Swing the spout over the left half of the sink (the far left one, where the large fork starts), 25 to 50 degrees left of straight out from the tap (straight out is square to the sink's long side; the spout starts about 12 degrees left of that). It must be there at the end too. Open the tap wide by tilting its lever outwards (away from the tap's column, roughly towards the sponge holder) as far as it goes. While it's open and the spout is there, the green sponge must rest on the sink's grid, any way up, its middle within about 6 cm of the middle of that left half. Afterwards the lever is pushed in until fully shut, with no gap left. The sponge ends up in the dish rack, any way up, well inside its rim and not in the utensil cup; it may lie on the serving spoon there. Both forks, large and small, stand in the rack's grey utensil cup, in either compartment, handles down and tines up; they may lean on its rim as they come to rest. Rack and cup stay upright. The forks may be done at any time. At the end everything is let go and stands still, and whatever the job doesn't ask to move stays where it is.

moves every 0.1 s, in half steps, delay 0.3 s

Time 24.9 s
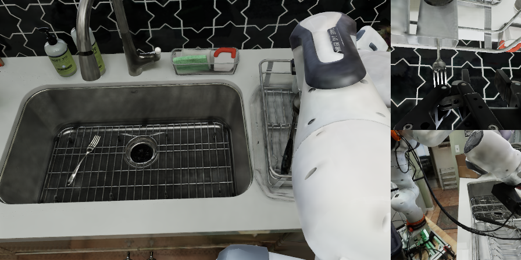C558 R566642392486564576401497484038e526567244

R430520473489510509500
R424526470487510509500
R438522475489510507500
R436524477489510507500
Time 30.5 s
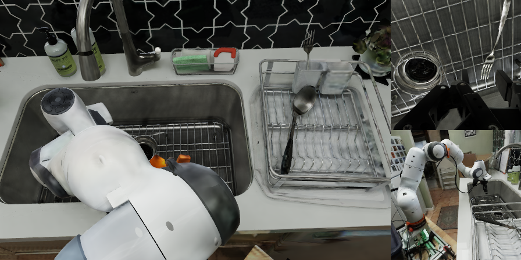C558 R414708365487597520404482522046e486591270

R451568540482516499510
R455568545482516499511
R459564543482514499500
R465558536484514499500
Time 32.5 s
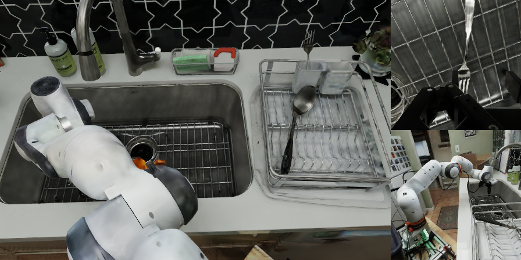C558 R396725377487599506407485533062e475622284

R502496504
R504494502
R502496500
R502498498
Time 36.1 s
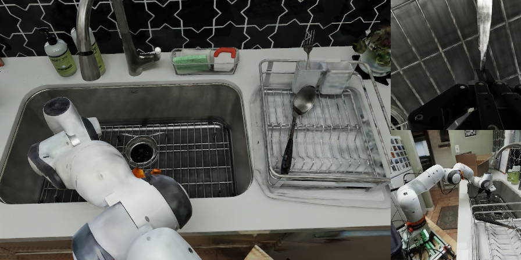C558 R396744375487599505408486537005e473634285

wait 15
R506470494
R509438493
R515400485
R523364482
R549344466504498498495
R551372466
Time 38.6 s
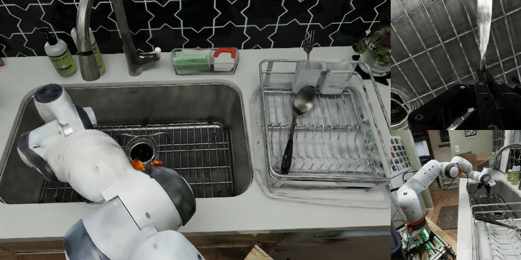C558 R398726373487599505408486537005e476617282

R612394450516492495495
R620388455518492495495
R633376460520490496495
R611400466518492495495
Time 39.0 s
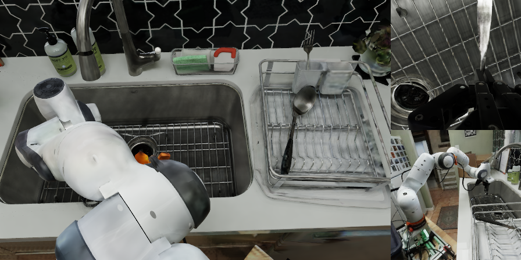C558 R407714367489599506408487536005e482600276

R615392466518492495495
R617388469520492496495
R626378471520490496495
R604402478518492497495
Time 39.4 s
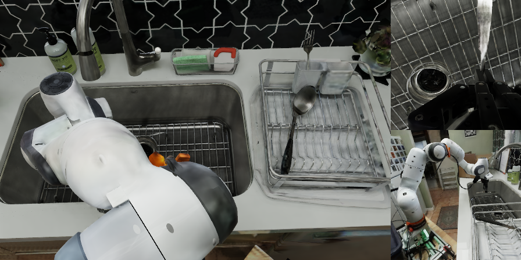C558 R420701363490599510406487533005e489587268

R608396476518492497495
R614394474518490497495
R628384478520490496495
R606408480518492497495
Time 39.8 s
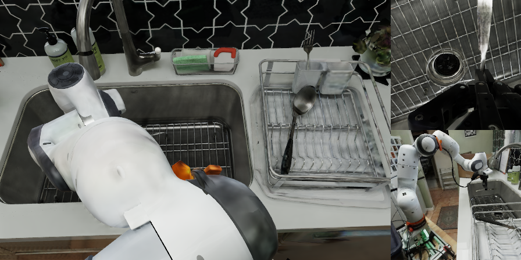C558 R434687361491598516405487530005e498576257

R612404476516492495495
R620406475516492495495
R636400478518490495495
R640406480516492495495
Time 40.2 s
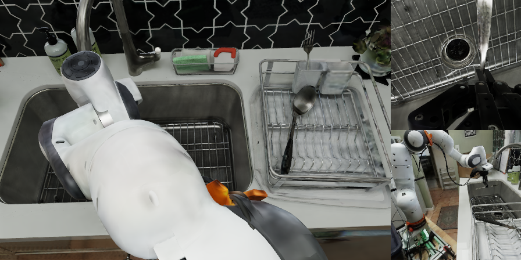C558 R446676361492598521405486527005e505571249

R632416480514492495495
R620428479514492495495
R588448479512492495495
R588454481510492495495
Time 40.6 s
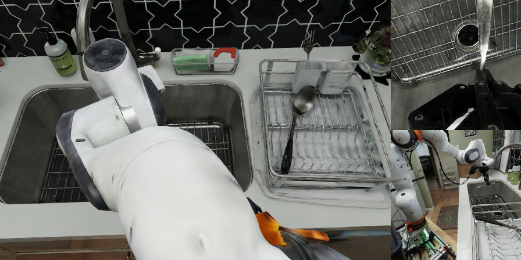C558 R462664361493596526404486523005e512566241

R591456485510492495495
R605452490512494495495
R589458489510494495495
R591460489510494495495
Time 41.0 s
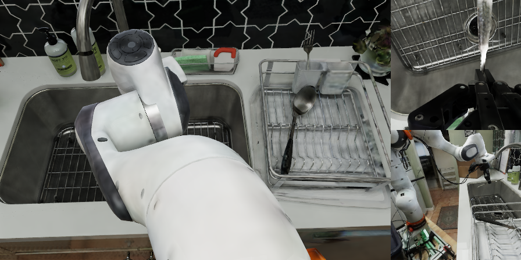C558 R474657361493595530403487520005e517564234

R593460491512494495495
R605458494512492495495
R587464490510494497495
R589464493512494497495
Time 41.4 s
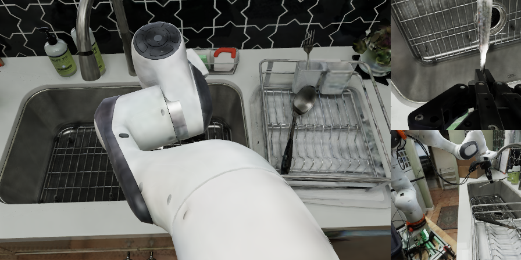C558 R485653363494594532403488519005e521564230

R591464493512494497495
R601462496512492497495
R583468492512494497495
R585466494512494497495
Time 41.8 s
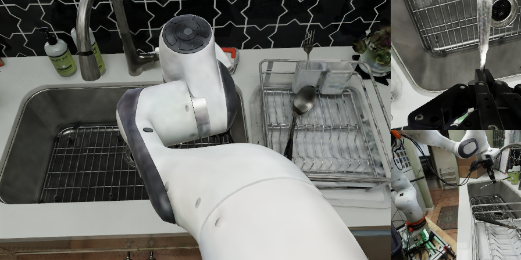C558 R495649364495594534402489517005e523564228

R585466494512492499495
R594464497514492497495
R579468496512494499495
R580466498514494499495
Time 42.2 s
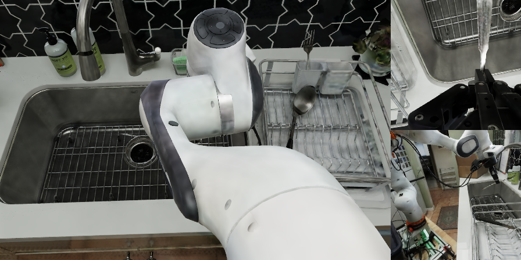C558 R509646366496593537402490515005e525564225

R582462502514494499495
R592460505516492499495
R574462506514494501495
R576460508516494501495
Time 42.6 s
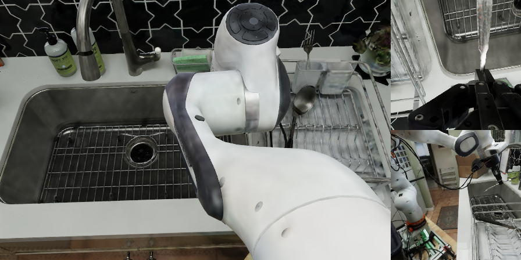C558 R520643366497592539401491513005e527564224

R579458512516494501495
R589456513516494501495
R573462512514494501495
R577462512516494499495
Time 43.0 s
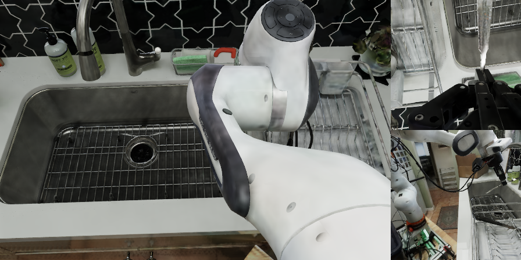C558 R531639368497591542401492511005e529564223

R581462512516494499495
R593460515516494499495
R577466514514496499495
R581466516514496499495
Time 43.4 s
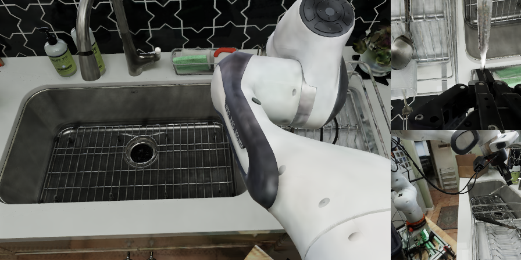C558 R540636369496590544401492508005e531564223

R583466518514496497495
R595464521514496497495
R579472518512496497495
R581470518512496497495
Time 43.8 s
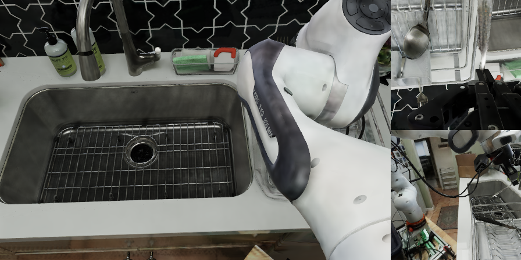C558 R551631370495588548401491506005e532564223

R585470518512496497495
R595466521512496497495
R579472516510496497495
R579472516508496497495
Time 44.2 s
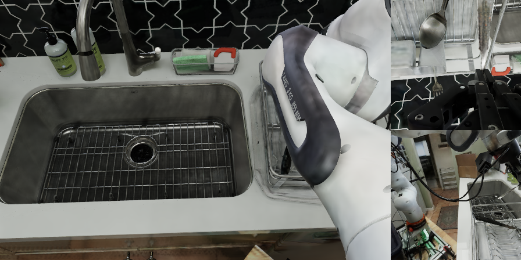C558 R562628372495586551400492504005e533564225

R575474514508496497495
R575474514508496497495
R573476510506496496495
R564478507506498496495
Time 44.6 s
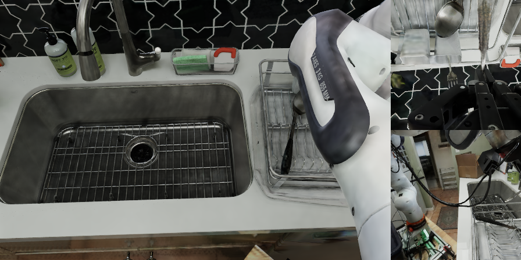C558 R573624375495584555400493502005e533564228

R554480506506498496495
R546482505
R542486503
R540486501
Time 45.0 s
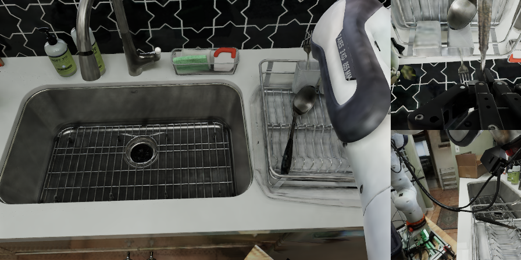C558 R580622376496582556400494501005e532565232

R540488499
R540488499504498498495
R540488497
R536488497
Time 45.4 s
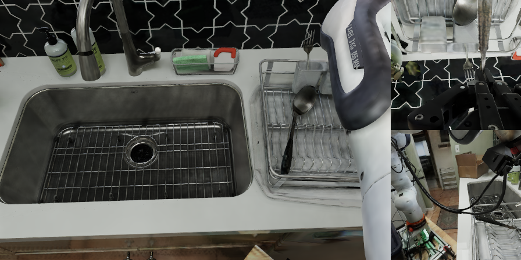C558 R583621377495582557400494500005e532565234

R531490494
R527490494
R525492494
R523492492
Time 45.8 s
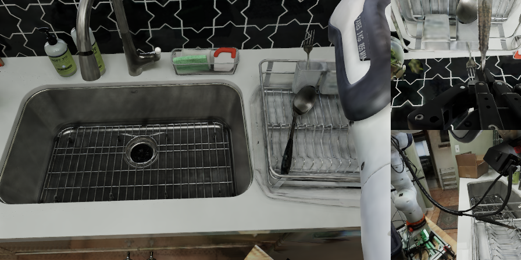C558 R585620378495582557400494499005e531565236

R525494492
R519494491
R510496495
R502496498
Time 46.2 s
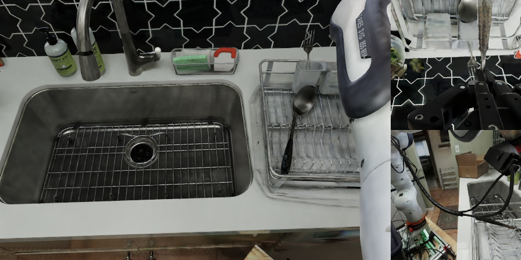C558 R587620378495582557400495499005e531565236

R496498500
R496498500
hold
hold
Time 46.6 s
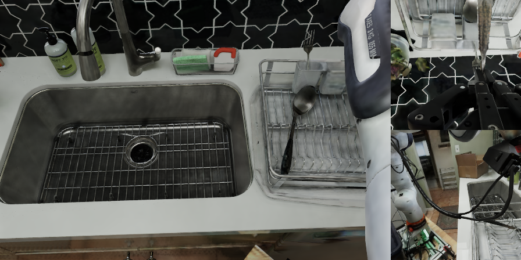C558 R589619377496581558400495499005e532565236

hold
R510500527510500501495
R522502554518500501495
R526504554516502499495
R541512571518504495495
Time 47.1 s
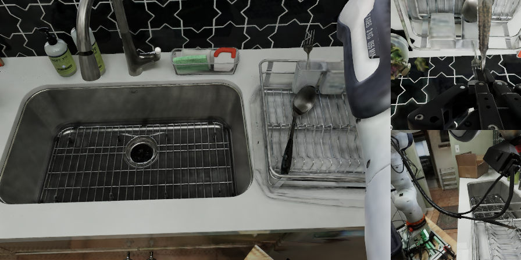C558 R588619378494581559400494499005e531566237

R546516586521504494495
R555518598523506494495
R562522605523506492495
R564522609523506492495
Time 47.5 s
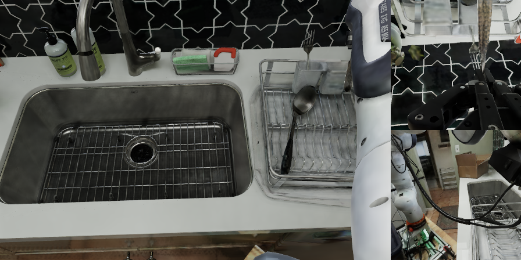C558 R590618387490571570401490496005e529568245

R562524611523506494495
R564526611524506496495
R564526609524506496495
R562526605524506496495
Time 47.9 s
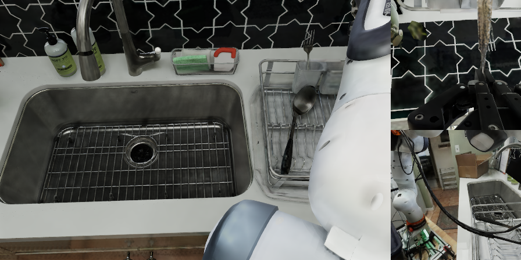C558 R595619399490562578401490495005e528572256

R556548582520504496495
R548568562516504497495
R538584531508506497495
R530588506504506498495
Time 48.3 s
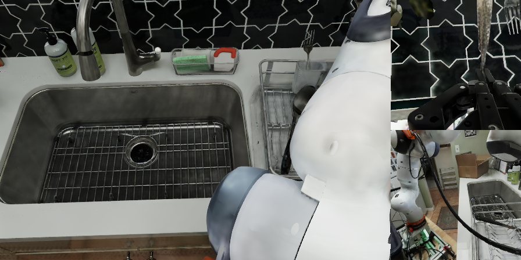C558 R600621413490551586401491494005e529579268

R521584492500506498495
R515582481
R512564479
R510560477
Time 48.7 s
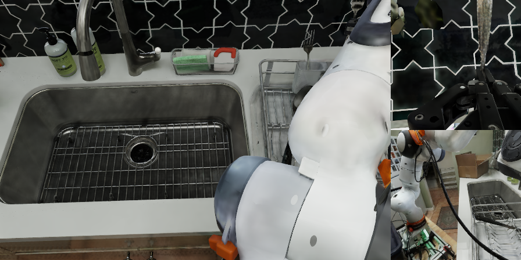C558 R603632416490547588401492494005e531583273

R510558477
R508556477
R508550479
R507544481
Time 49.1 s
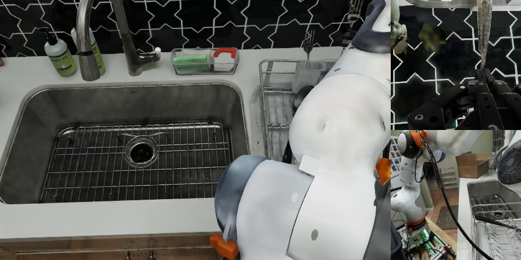C558 R603639414491547588400492494005e532584274

R507540481
R509538481
R509538481
R507538481
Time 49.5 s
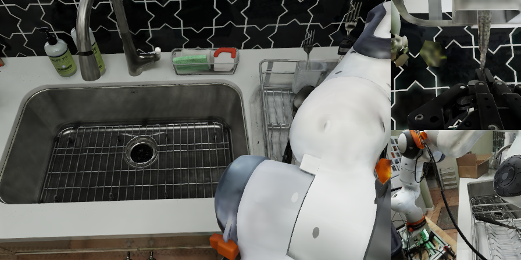C558 R603643413491547588400492494005e532584274

R507538482
R507532484
R507528484
R509522487
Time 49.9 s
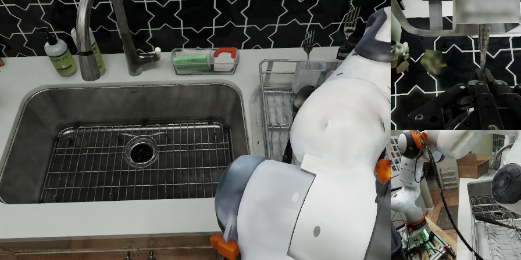C558 R603646412491547588400492494005e532584274

R509520487
R509520487
R509520489498506500533
R507516488500504500533
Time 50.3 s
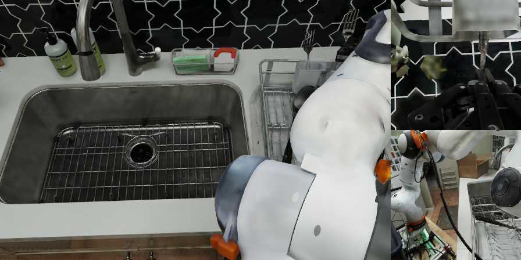C558 R603647412491547588400492494005e532584274

R503508490500502500532
R501502492500500500523
R498496496500500500514
R496496498500500500506
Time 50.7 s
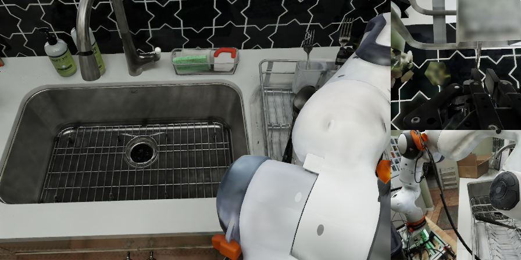C558 R604650411493547588400493496023e532584274

R496498498
hold
hold
hold
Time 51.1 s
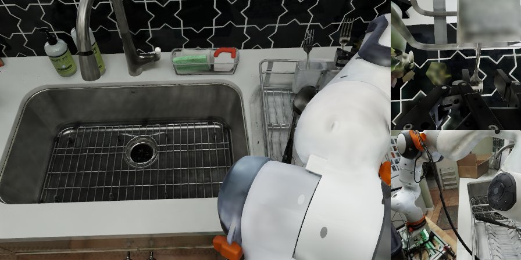C558 R604649410493547588400492496038e533584273

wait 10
R504476476
R505450454
R487422429496494496500
R465404411494488496500
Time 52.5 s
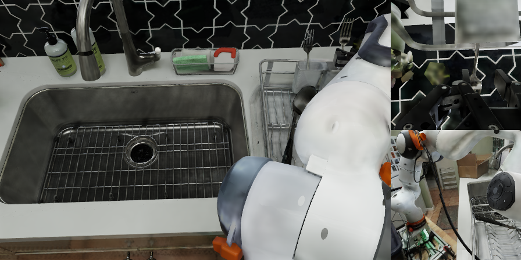C558 R604649410493547588400493496038e532582272

R431428429491480491500
R405462451489476489500
R406494471489476489500
R405516487485476487500
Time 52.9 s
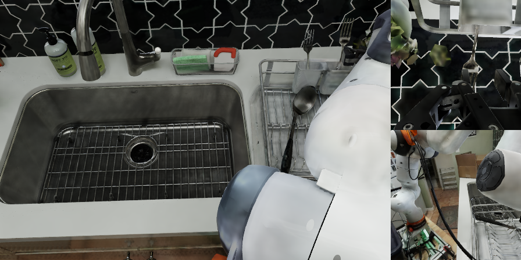C558 R603638401492551586400500490038e531577265

R410524493483476483500
R422520496485478483500
R420516498487478483500
R416514500485476481500
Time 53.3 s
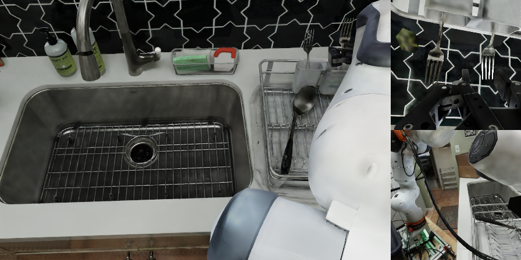C558 R588637399484557581403508476038e529572257

R426510498487478483500
R422510502487478483500
R417512504485476483500
R428512503487480485500
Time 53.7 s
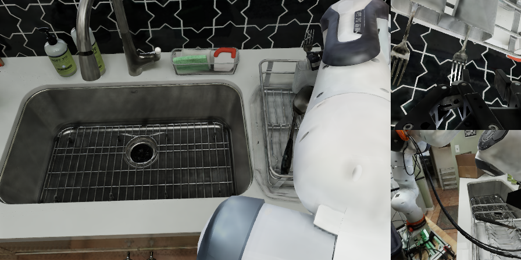C558 R575640400481565574409517461038e526572256

R423514506485478485500
R421514510485476483500
R429512511485480485500
R424510518485478485507
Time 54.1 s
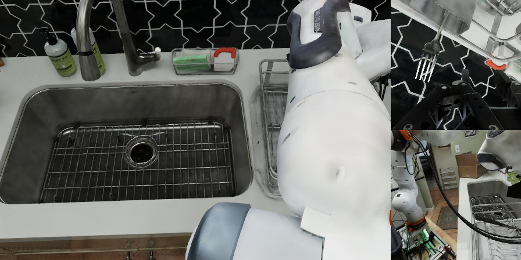C558 R563642401479572567418524448038e524571256

R424512522483476483507
R434512523483480485506
R431518531481478485500
R431522537479478482500
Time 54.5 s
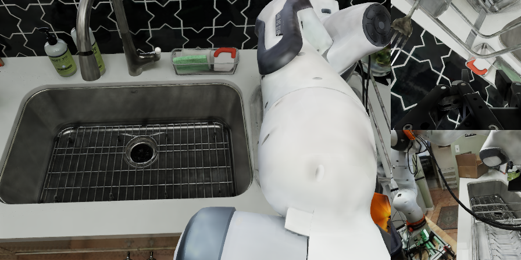C558 R550644402479578559429530436045e521572256

R439524538481480483500
R437526541479480480508
R432528545479478480508
R441524542479482482507
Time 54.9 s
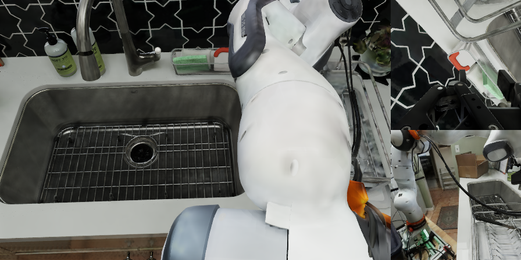C558 R537645405480584550444532424046e518574260

R438524548479480480505
R434526549480478478505
R442526546481482481505
R436528547480480478504
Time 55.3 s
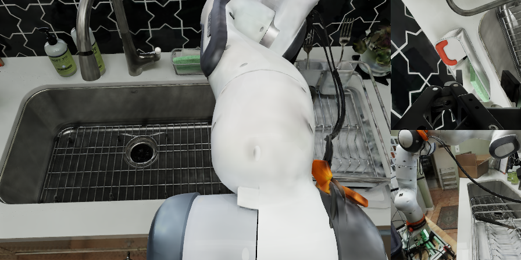C558 R527647409482589543457532416053e514577265

R434530549478480476505
R440526546480482478505
R444526548482484479506
R453526543483486481505
